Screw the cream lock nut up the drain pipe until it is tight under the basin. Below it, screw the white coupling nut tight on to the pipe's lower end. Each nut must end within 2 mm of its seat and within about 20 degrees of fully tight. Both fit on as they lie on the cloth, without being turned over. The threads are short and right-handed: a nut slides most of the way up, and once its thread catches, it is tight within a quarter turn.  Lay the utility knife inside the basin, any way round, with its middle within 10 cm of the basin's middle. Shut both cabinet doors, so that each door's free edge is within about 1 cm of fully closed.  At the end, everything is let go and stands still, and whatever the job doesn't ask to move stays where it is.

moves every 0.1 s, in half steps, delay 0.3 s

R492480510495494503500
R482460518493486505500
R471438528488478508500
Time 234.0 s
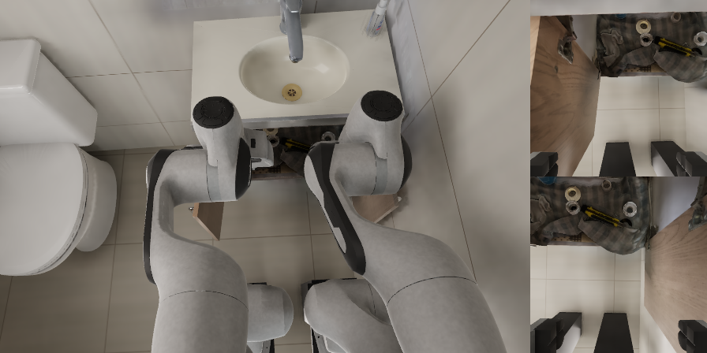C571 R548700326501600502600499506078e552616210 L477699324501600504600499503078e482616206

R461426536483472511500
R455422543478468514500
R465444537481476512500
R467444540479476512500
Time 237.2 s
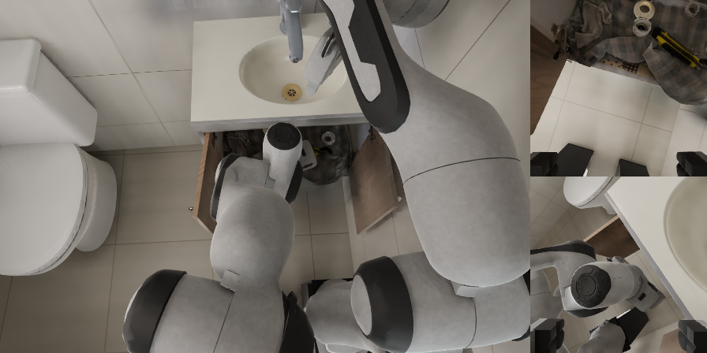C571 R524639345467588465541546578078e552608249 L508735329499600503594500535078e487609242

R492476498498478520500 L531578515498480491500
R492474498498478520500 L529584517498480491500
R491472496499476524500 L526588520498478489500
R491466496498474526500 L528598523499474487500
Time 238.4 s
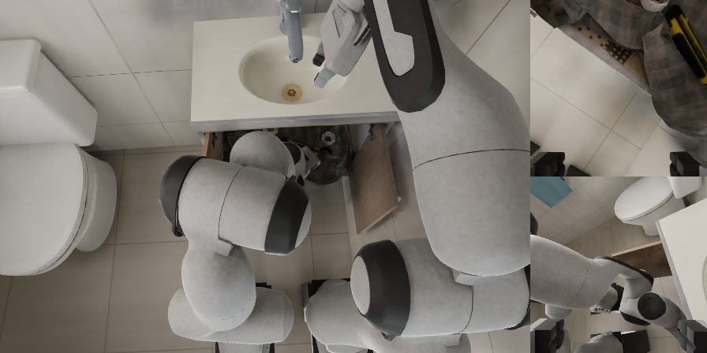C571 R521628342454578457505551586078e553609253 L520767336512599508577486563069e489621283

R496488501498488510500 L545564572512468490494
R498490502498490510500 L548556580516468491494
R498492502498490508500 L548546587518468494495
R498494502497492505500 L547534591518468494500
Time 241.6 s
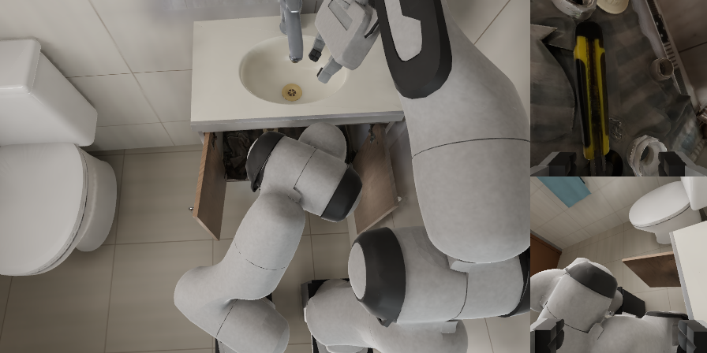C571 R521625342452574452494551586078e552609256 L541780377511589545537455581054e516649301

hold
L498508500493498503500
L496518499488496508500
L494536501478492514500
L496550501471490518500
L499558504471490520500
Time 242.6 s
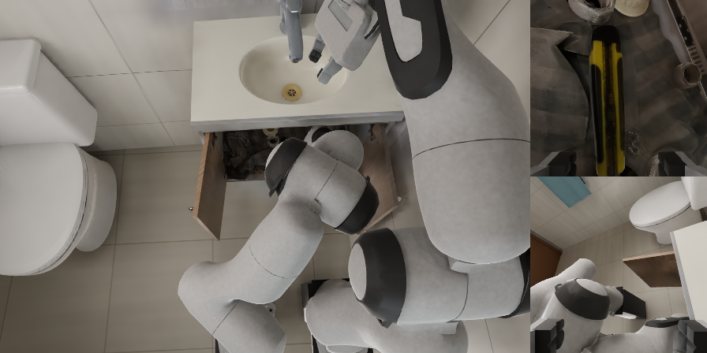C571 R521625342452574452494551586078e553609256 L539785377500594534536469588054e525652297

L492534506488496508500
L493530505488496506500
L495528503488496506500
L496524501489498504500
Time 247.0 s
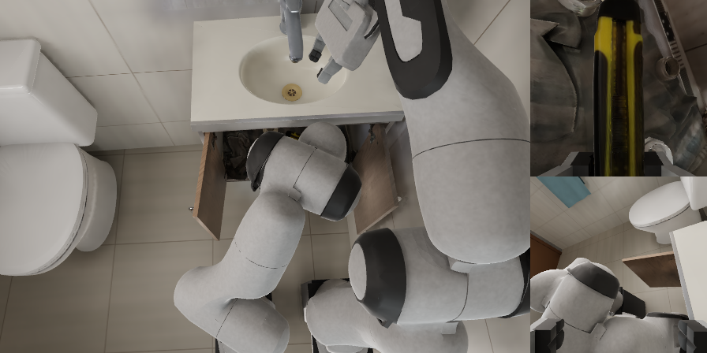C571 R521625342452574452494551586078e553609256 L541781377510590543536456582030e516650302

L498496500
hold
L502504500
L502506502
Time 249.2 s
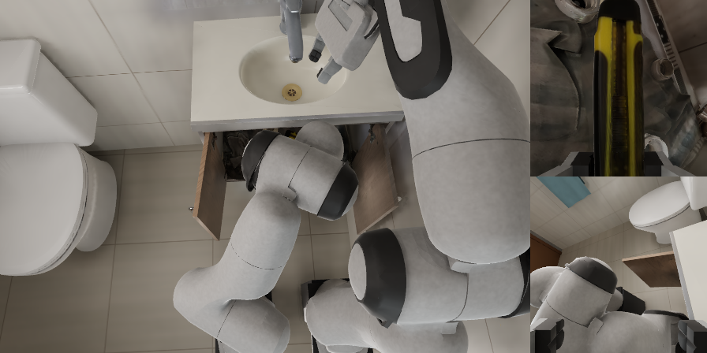C571 R521625342452574452494551586078e553609256 L540779376511589544538455581030e514648302

L487500485495506503500
L476500470492512506500
L457500445487522511500
L439498425482530514500
L440490421482530514500
L437482414480532516500
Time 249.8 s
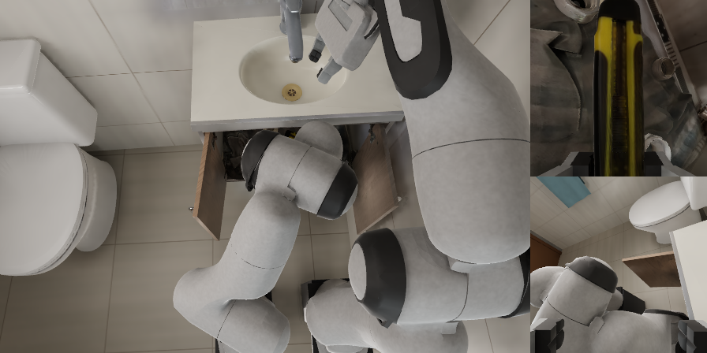C571 R521625342452574452494551586078e553609256 L539780375511589543540456580030e513648302

L439476408478536516500
L446476412478534514500
L442470409477534513500
L439466404476534515500
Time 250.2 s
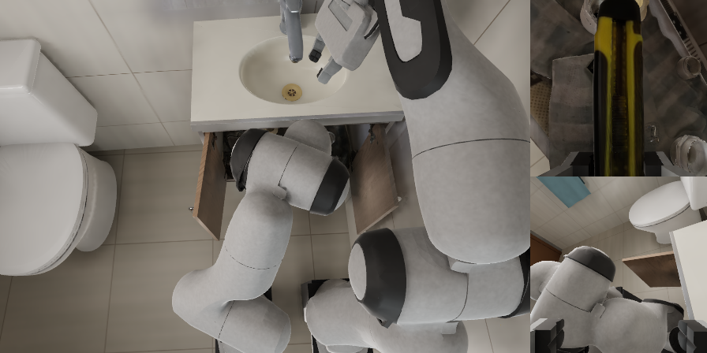C571 R521625342452574452494551586078e553609256 L531782366510592537554464576030e509645302

L442464409477532513500
L442452409477532511500
L441442409477534511500
L437434408477534511500
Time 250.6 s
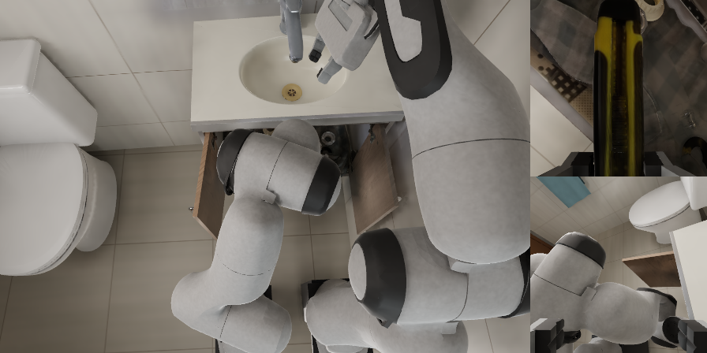C571 R521625342452574452494551586078e553609256 L523781356508596528568474569030e503639300

L451444425482526508500
L449422417480526508500
L443404405476532507500
L439378396474534506500
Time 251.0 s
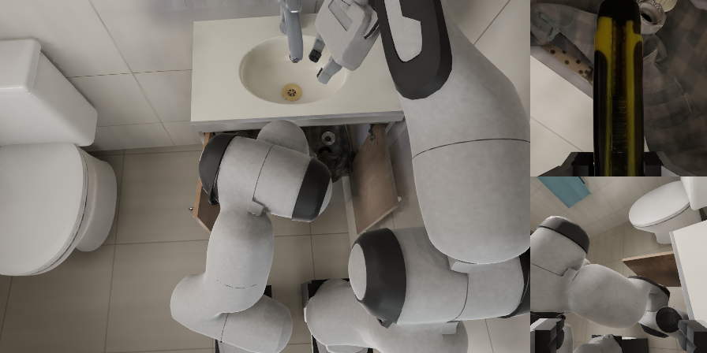C571 R521625342452574452494551586078e553609256 L515775346507598517579484559030e497630293

L449394417481526504500
L446382414483524502500
L448374411481526502500
L448362404479526501500
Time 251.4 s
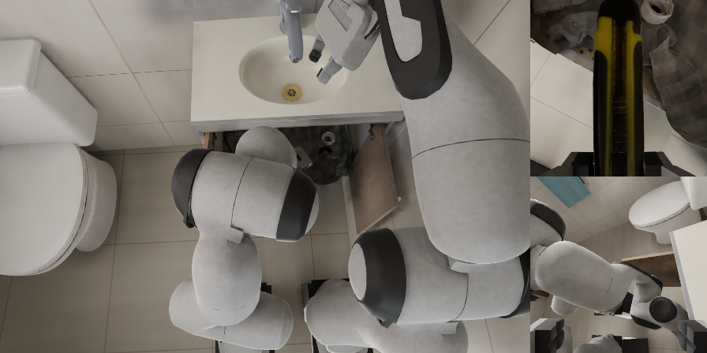C571 R521625342452574452494551586078e553609256 L510766338506600508586491550030e491621282

L460388421485520501500
L461382419486518499500
L460378413482520498500
L455366408480522496500
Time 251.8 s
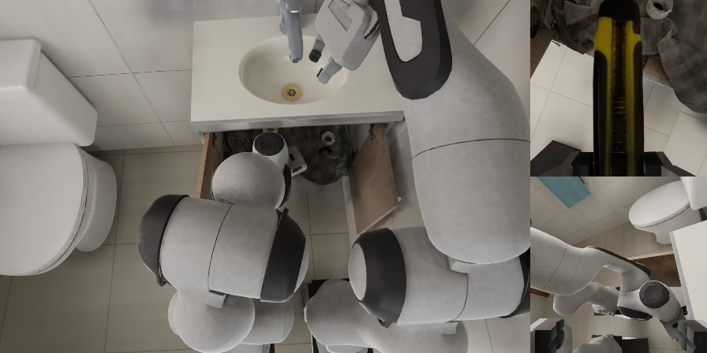C571 R521625342452574452494551586078e553609256 L502748330505600498592496539030e485611258

L453352409483524494500
L452344413489524495500
L453344416495526497500
L453342428502526498500
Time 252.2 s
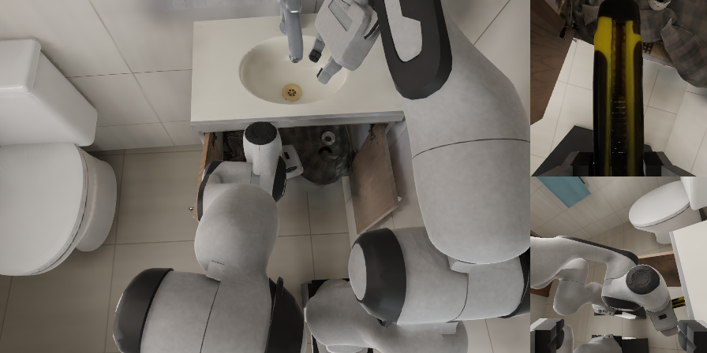C571 R521625342452574452494551586078e553609256 L498734323505599489595499531030e484609237

L455342437506526499500
L456342449516526500500
L460342460523526499500
L463346475531526501500
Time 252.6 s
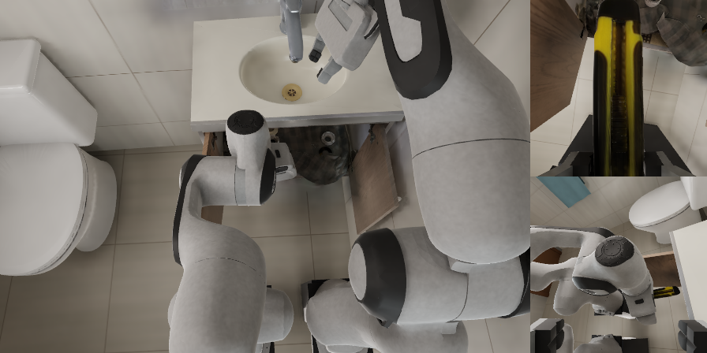C571 R521625342452574452494551586078e553609256 L491712315504599487598499521030e482614212

L465348484537528500500
L470358508539530501500
L473366529537534500500
L483400547524534501500
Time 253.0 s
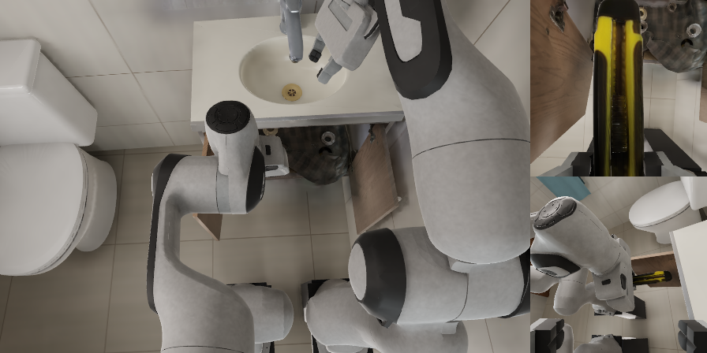C571 R521625342452574452494551586078e553609256 L485688314502600501600498509030e480623194

L493430568516534502500
L500456580508534502500
L506480565502528500500
L510494572496528501500
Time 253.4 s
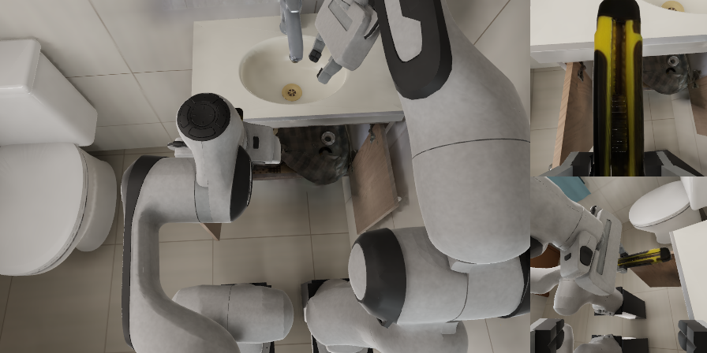C571 R521625342452574452494551586078e553609256 L480666320502597523600499494030e479626190

L511500578491528502500
L512500591491530502500
L512500574491524502500
L513504579489524502500
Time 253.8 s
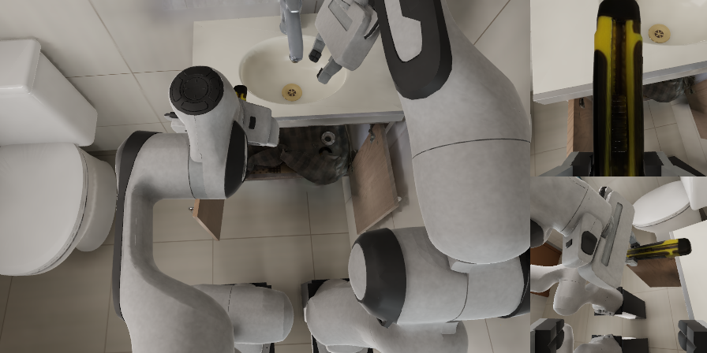C571 R521625342452574452494551586078e553609256 L480663330504597525599500483030e477621197

L513508581489526502500
L515508589487528501500
L512508572489524502500
L514508577489524502500
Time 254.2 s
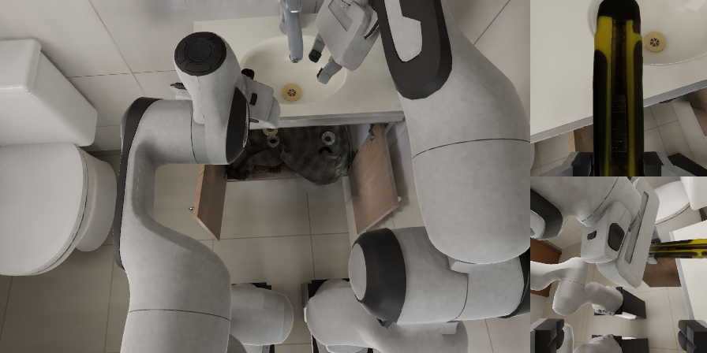C571 R521625342452574452494551586078e553609256 L481663341505598521596501473030e476614210

L517508582487526501500
L517508588487528501500
L515506569487524501500
L521512570485524501500
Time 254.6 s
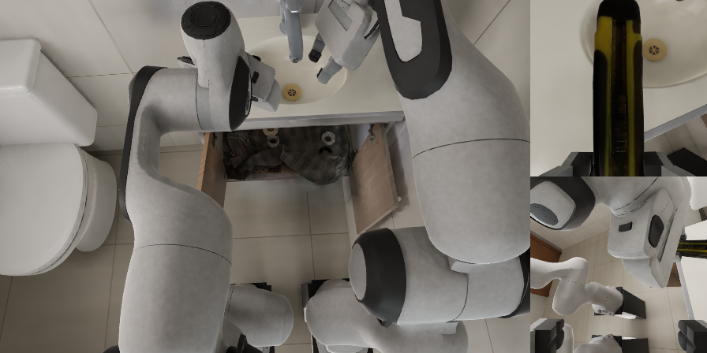C571 R521625342452574452494551586078e553609256 L482665354505598517593502463030e476610226

L525516571484528500500
L530520576481532502500
L526514557484526500500
L537530545484526500500
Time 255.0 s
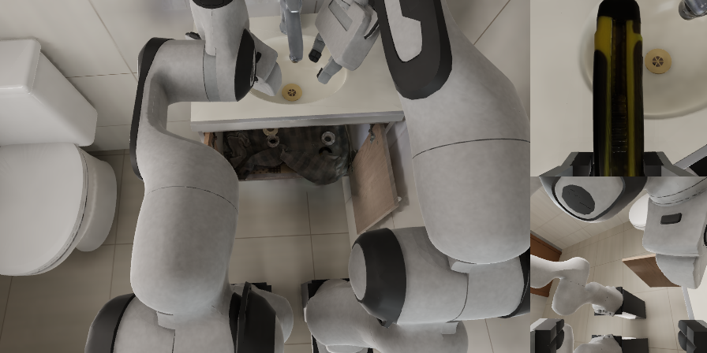C571 R521625342452574452494551586078e553609256 L484667367503599514588504453030e478609240

L546544533484530500500
L556556525481534502500
L548544515484526500500
L549550511483526502500
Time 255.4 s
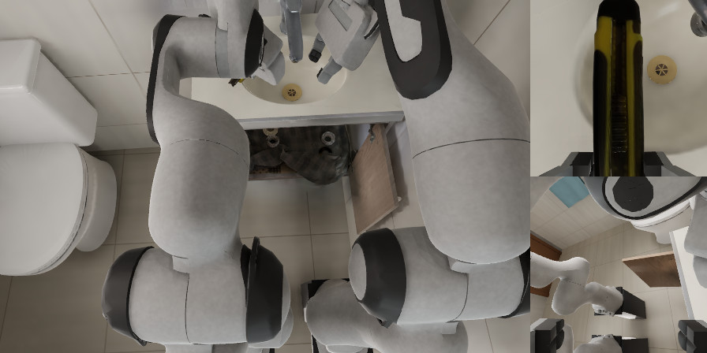C571 R521625342452574452494551586078e553609256 L486672376502600509583504444030e479609251

L547550509485526503500
L542542505487524503500
L536542502489522504500
L529538500491520504500
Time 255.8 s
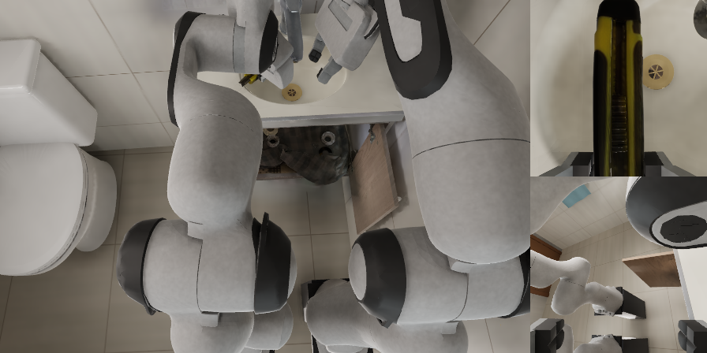C571 R521625342452574452494551586078e553609256 L493681379500600503576502435030e482610259

L523534497493518503500
L517526496496514501500
L515520495496514501500
L514518493498512502500
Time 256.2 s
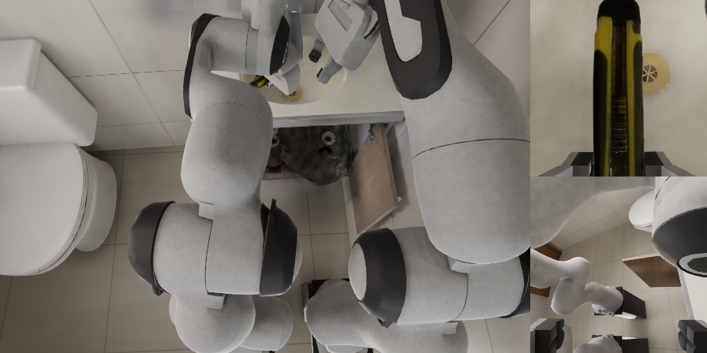C571 R521625342452574452494551586078e553609256 L497688381498600499570500428030e483612264

L514516491498512502500
L514516491498510502500
L513514489498510500500
L513516489498510500500
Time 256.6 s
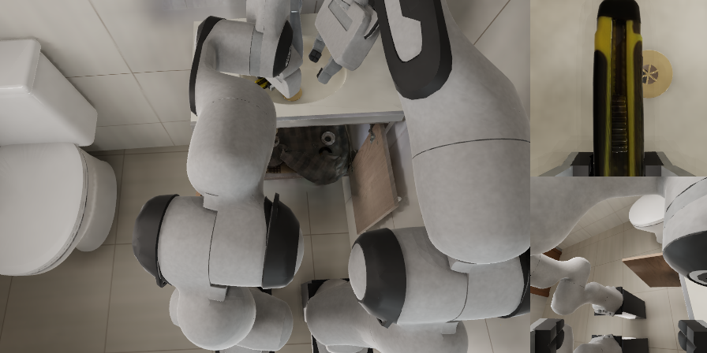C571 R521625342452574452494551586078e553609256 L498692381497600497567500426030e484613266

L511516486498510500500
L512512484498508500500
L510508484498508500500
L510504484498506500500
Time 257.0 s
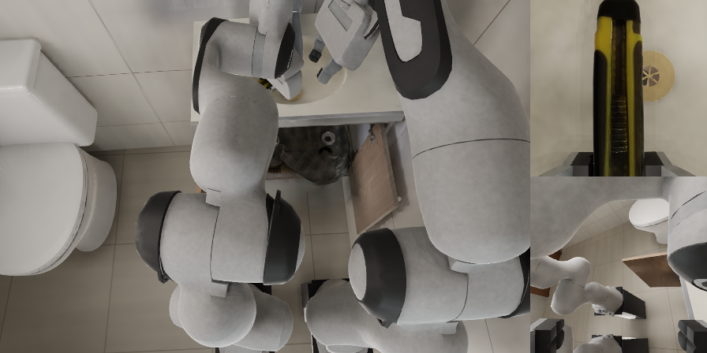C571 R521625342452574452494551586078e553609256 L499694382496600497565500424030e485613268

L508502483498506500500
L508502483498506500500
L508502483498506500500
L507502485
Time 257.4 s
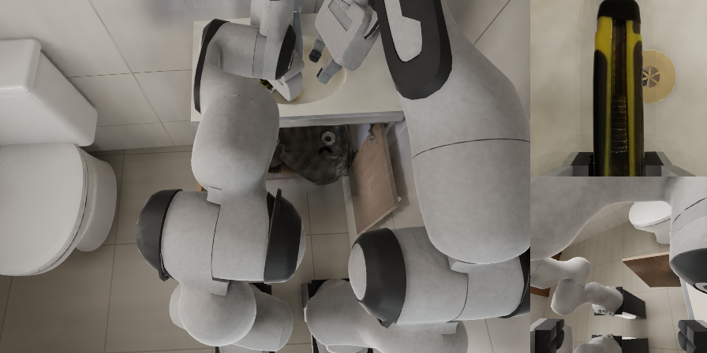C571 R521625342452574452494551586078e553609256 L499695382496600497565500424030e485613268

L505500485
L503500486
L500496492
L499494496
L498492500
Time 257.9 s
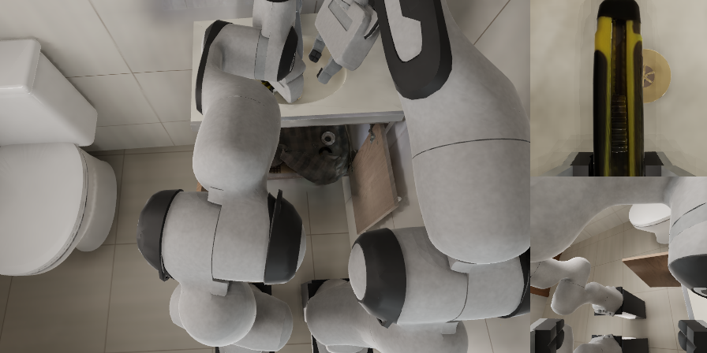C571 R521625342452574452494551586078e553609256 L500696381495600496563500422030e485613268

L498496500
hold
hold
hold
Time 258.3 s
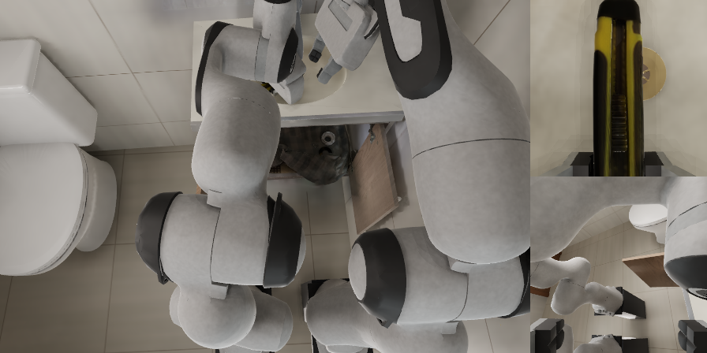C571 R521625342452574452494551586078e553609256 L500695380496600496562500422030e485613267

hold
L500502502500500500516
L500502502500500500516
L500502502500500500512
hold
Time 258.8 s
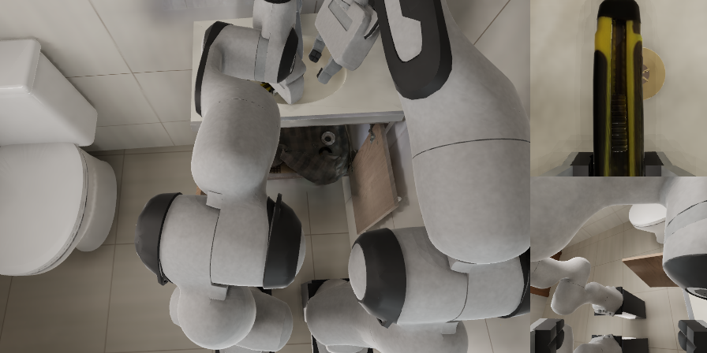C571 R521625342452574452494551586078e553609256 L500695380496600496562500422033e485613267

hold
hold
hold
hold
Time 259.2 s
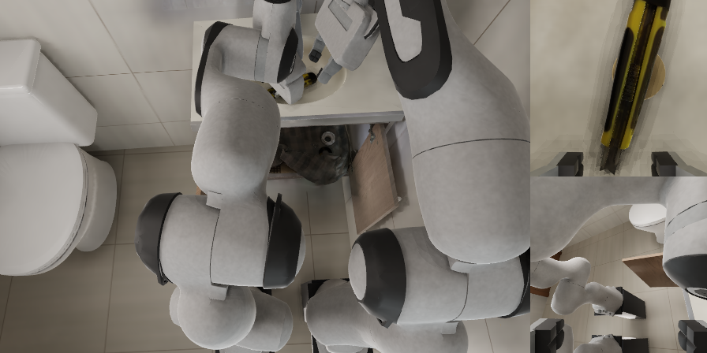C571 R521625342452574452494551586078e553609256 L500695380496600496562500422045e485613266

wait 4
L494478501500498498500
L486456499501496496500
L476430490504490493500
L470410479506486491500
L466398468505482489500
L479420467502486492500
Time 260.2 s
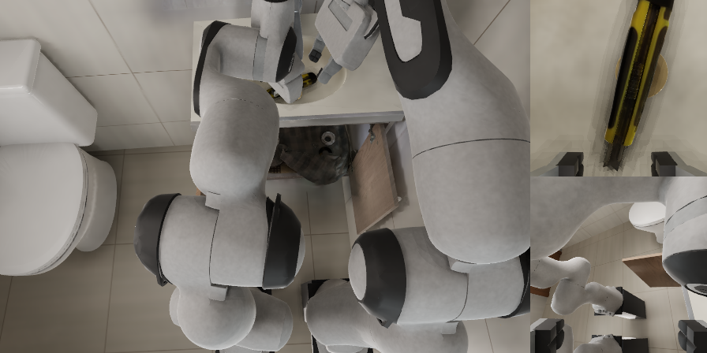C571 R521625342452574452494551586078e553609256 L498693381496600498564501423045e484612265

L478428454502480492500
L476438441504476491500
L471438428505470489500
L478452436502476490500
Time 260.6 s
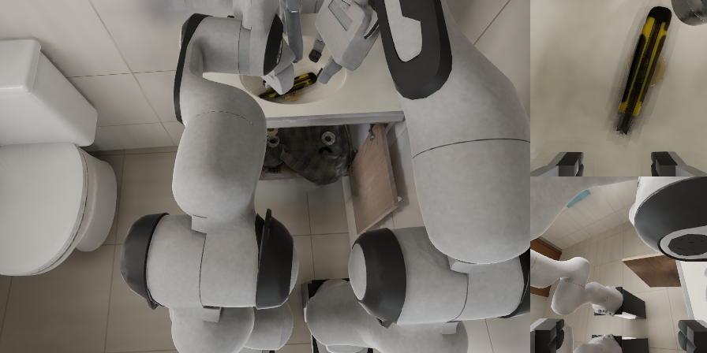C571 R521625342452574452494551586078e553609256 L493680378500600503568502427045e482610258

L481458420501476494500
L484466408501476496500
L484468396500476498500
L487476411500480498500
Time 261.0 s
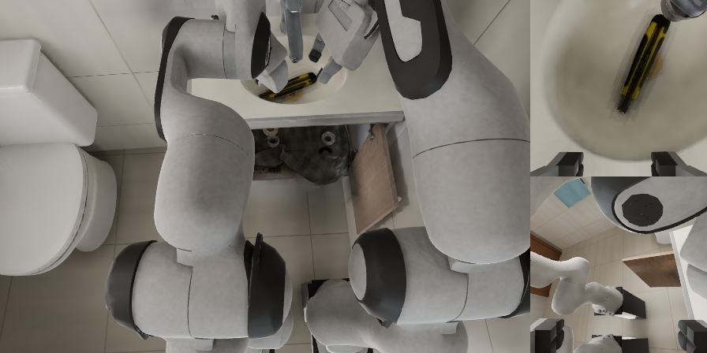C571 R521625342452574452494551586078e553609256 L489673373503600506575502434045e480609250

L488480405500482502505
L490486397499482504505
L488488389498482508500
L490490408498484508500
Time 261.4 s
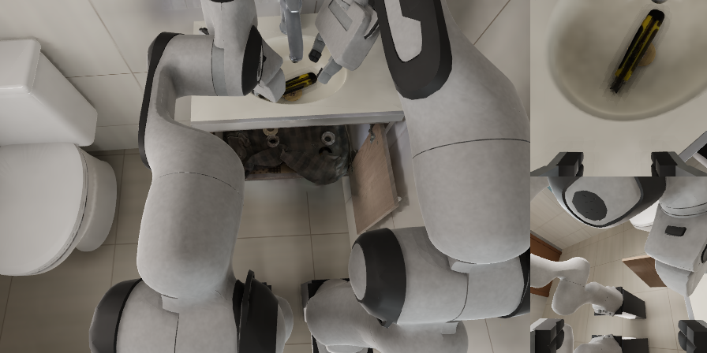C571 R521625342452574452494551586078e553609256 L487669363504600508581501441045e477608238

L491496404496482507505
L492502398497480505505
L492508388494476507500
L494506408497480505500
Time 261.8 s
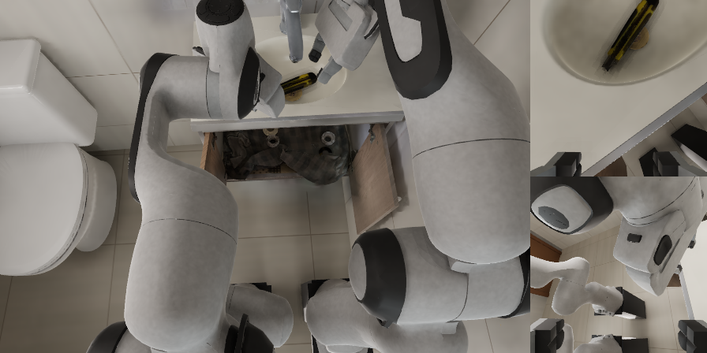C571 R521625342452574452494551586078e553609256 L485668351503600509585502447048e476610227

L499520412493476503505
L505534413490472500505
L511546412486470497500
L520560420483466492506
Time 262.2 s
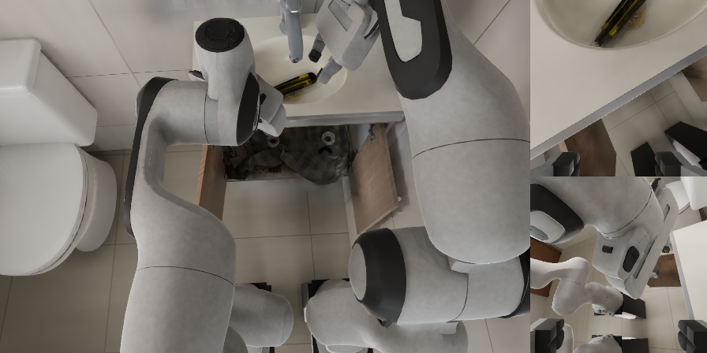C571 R521625342452574452494551586078e553609256 L485669340503600507589501454050e475612216

L528570428481464485506
L528564441483466486500
L528568449483466486505
L531570454483466486505
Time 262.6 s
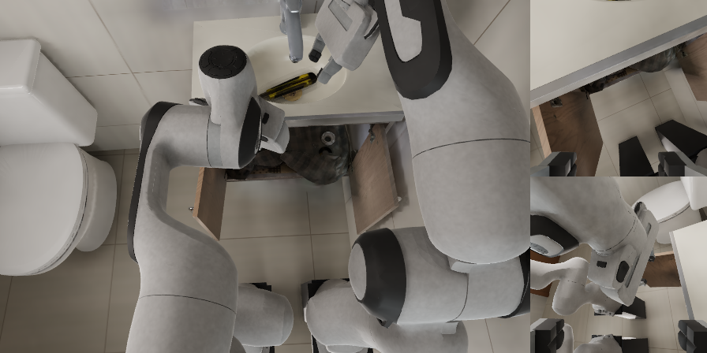C571 R521625342452574452494551586078e553609256 L487678329505600501595495468056e475615209

L530568459485466486500
L530574468488466489505
L530580474490466490505
L531586478490466492500
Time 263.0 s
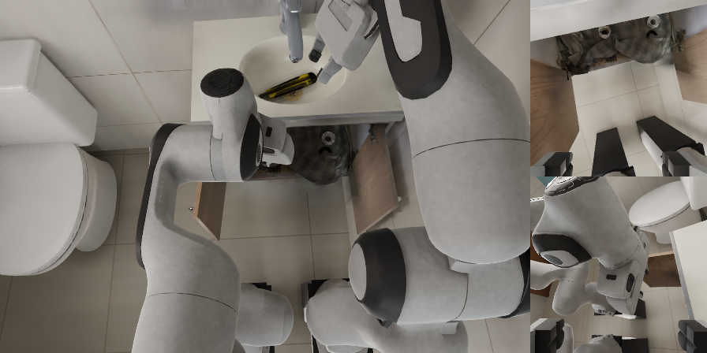C571 R521625342452574452494551586078e553609256 L491688323512599493597487481059e476615208

L524566485493474494500
R493510494 L522568493495476497505
R488518489 L525572499495474497505
R483526484 L527584500494472499500
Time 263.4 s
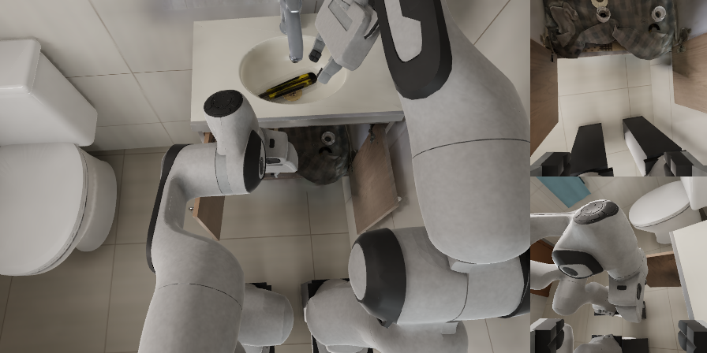C571 R521625342452574452494551586078e552609256 L495700318519598489598481496062e476615209

R486526482 L522568501494478499500
R483530474 L523572505496478501500
R482536469 L524576512497478503500
R477540464 L528586514499476504500
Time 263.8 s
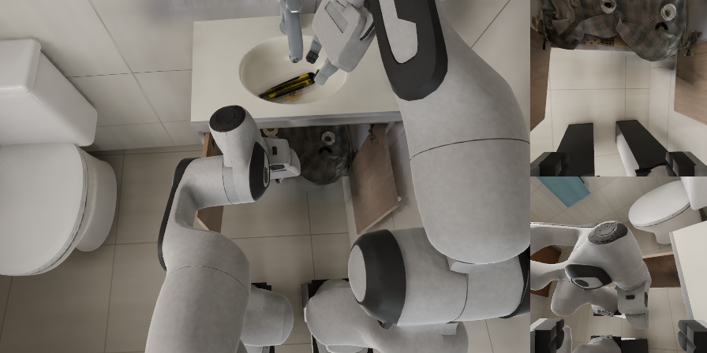C571 R519627342452574452494551586078e552609255 L497712317522597489597479508064e477613214

R483534467 L524570510497482503500
R485530468 L526574512497482505500
R488528471 L529576519499482506500
R488528473 L532586523500480508500
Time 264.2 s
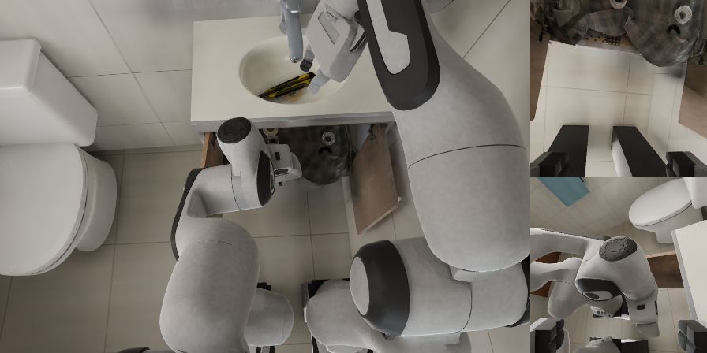C571 R516631339453574452494551586078e553609252 L499723319521597492597481517064e479611222

R489522477 L529570519499484506500
R490518479 L528576521498484508500
R494516482 L527580525500484508500
R494516482 L530590531502482509500
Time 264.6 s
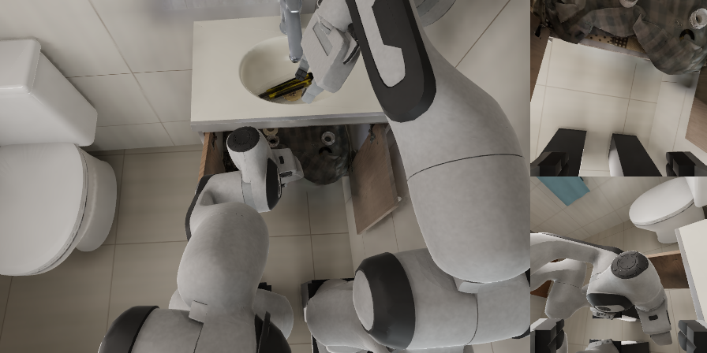C571 R514634337452574452494551586078e553608249 L501734321518598494596484524064e481609234

R495514485 L529572525501486506500
R497512487 L531578527499484506500
R497508487 L531582534500482508500
R498508489 L534590540502480509500
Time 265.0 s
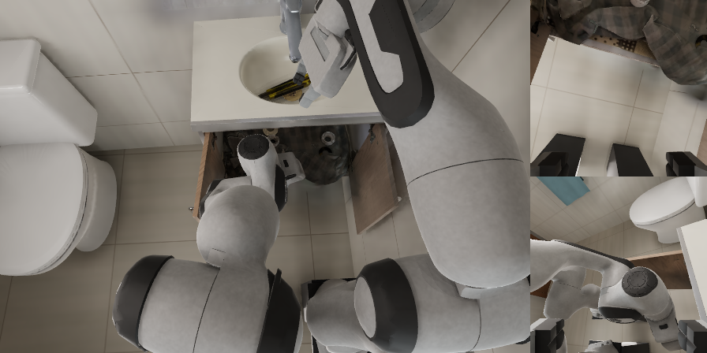C571 R514635336452574452494551586078e553608248 L502743323514599497595488530064e483609246

R498508489 L531574534501486506500
R498508489 L530580540500488508500
R498506489 L529584545504486509500
R497504493 L529590554506484512500
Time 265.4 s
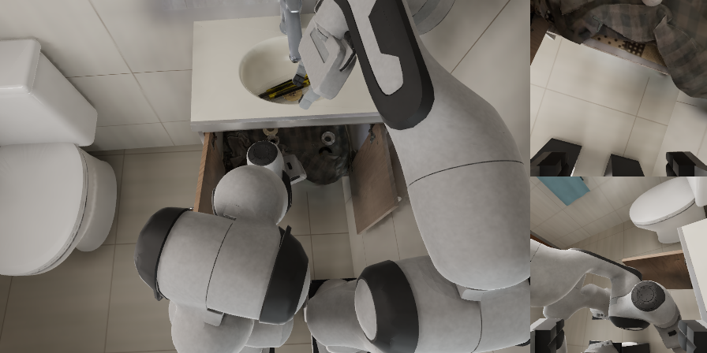C571 R514635336452574452494551586078e553608247 L504753325510600500593491537064e486611261

R499502496 L525576545504488509500
R500500498 L523576554506488510500
L520576566511488513500
L517578578515486514500
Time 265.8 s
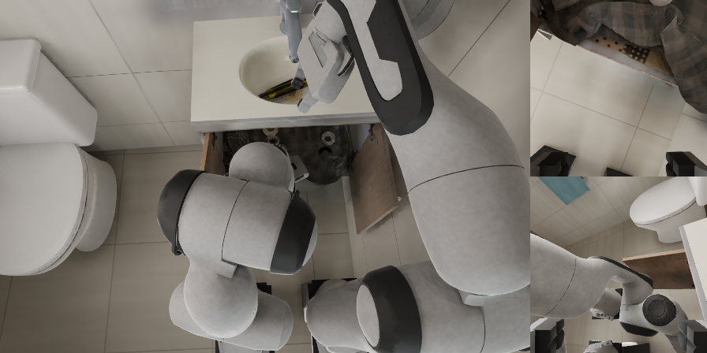C571 R513636334452574452494551586078e554608246 L507765330505600503590495543064e491618276

R502498502 L517564563512490511500
L515560571514492511500
L510554584518494512500
L508552600523494515500
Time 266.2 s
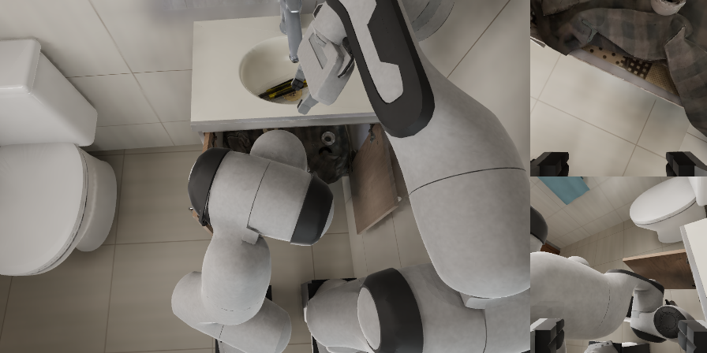C571 R513636334452574453494551586078e554608245 L508773337500600508588496547064e498624285

L511542580518494512500
L510534584522496513500
L506526592524496512500
L503520605528498512500
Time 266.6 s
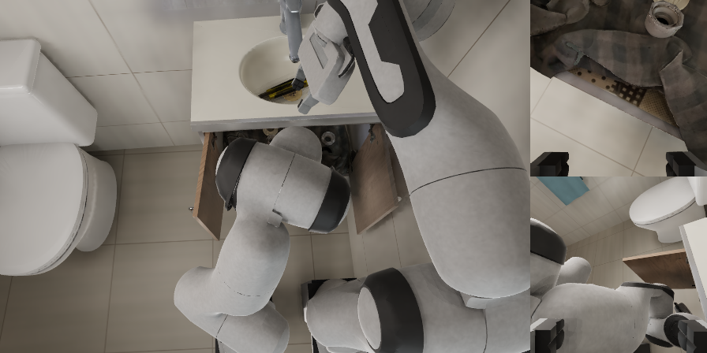C571 R513636334452574453494551586078e554608245 L507779348493598517587498549064e508633292

L504518583523498509500
L505514587524498510500
L504512591526498512500
L502508601528498512500
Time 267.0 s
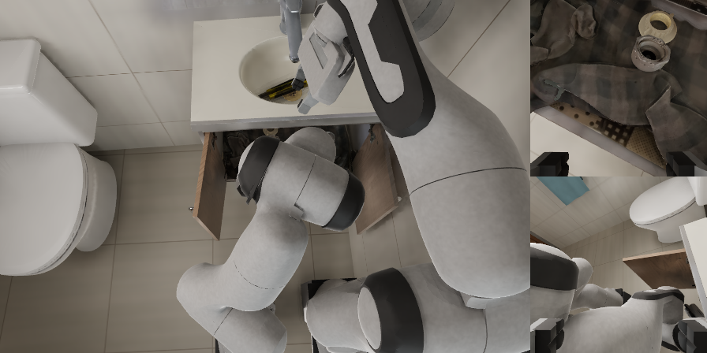C571 R513636334452574453494551586078e554608245 L506781360488595528588497548064e515640295

L506508583524498510500
L509510580523500509500
L507510571521500509500
L507508567519500506500
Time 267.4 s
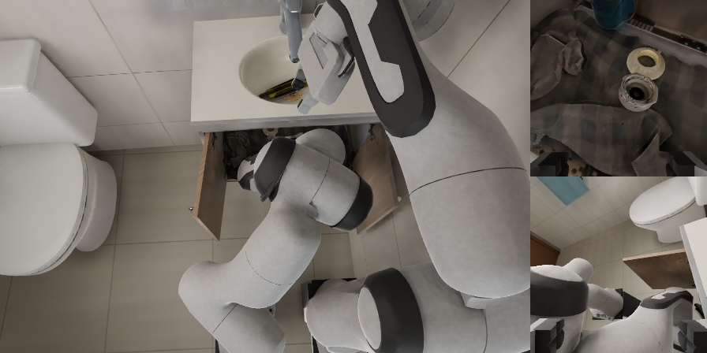C571 R513636334452574453494551586078e554608245 L505781372483591539588496547064e521647296

L509508561517498506500
L509508553515498505500
L510506545514498503500
L512506540514498503500
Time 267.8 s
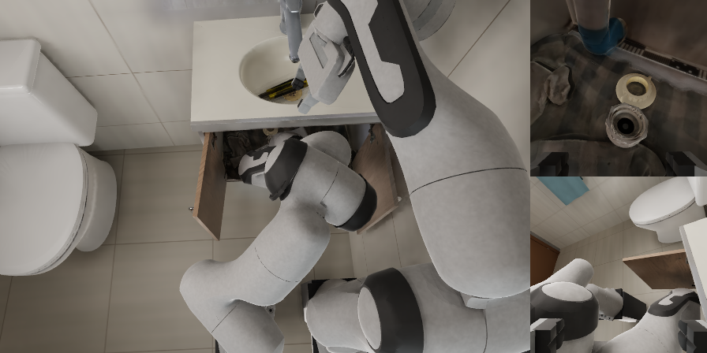C571 R513636334452574453494551586078e554608245 L504781379481587545589496545064e524652297

L513506536512498503500
L513506532510498502500
L513504532510498502500
L513504532510498502500
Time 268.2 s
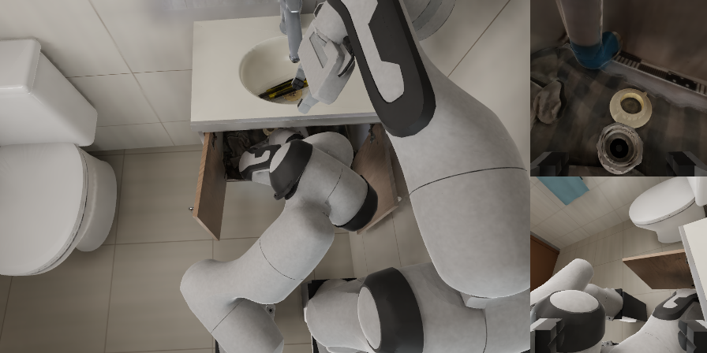C571 R513636335452574453494551586078e554608246 L503781384479584550589496545064e526656298

L513504525510498500500
L514506520508498500500
L513506515506496499500
L513504513
